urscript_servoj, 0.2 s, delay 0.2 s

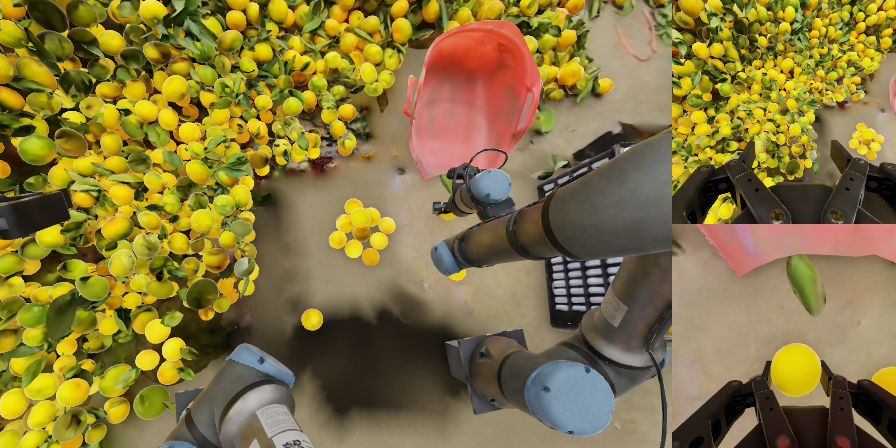R joints -74 -131 -137 0 83 23, 421 -369 14, 5 -12 -99, -14 -98 11, 56. L joints -46 -55 -110 -84 70 41, 380 378 606, 49 -2 -87, -2 -100 0, 88. Camera 239 94 958, 20 -11 -97, -16 -98 8
servoj([-1.2875, -2.2949, -2.3996, 0.0012, 1.4429, 0.4026]) # right
rq_move(92) # right
servoj([-0.7974, -0.9538, -1.9162, -1.4747, 1.2143, 0.7160]) # left
rq_move(0) # left

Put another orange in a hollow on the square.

servoj([-1.2442, -2.0509, -2.4567, -0.1853, 1.4504, 0.4280]) # right
rq_move(206) # right
